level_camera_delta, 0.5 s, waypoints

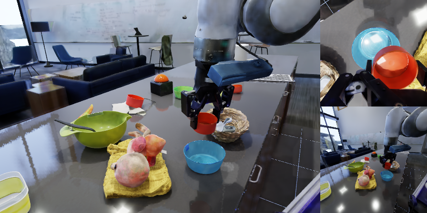R 108 242 481, -3 100 8, -90 0 -43, 62. Camera 399, -1 37 93, 100 4 0

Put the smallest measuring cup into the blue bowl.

R514568522511518504460
